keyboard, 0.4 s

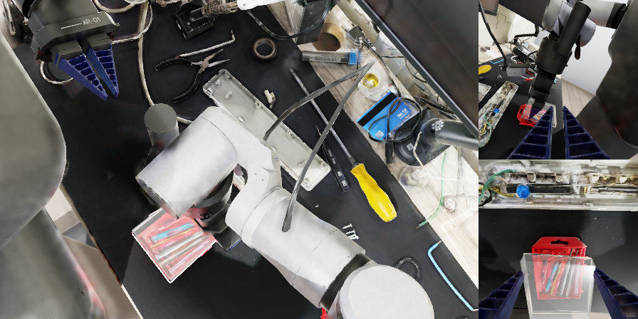R -62 895 145, -1 100 0, 66 1 -75, 93. L -178 727 286, 57 0 -82, -71 -50 -49, 16. Camera 951, 0 97 25, 100 0 0

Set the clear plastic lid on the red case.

R> f13 x40
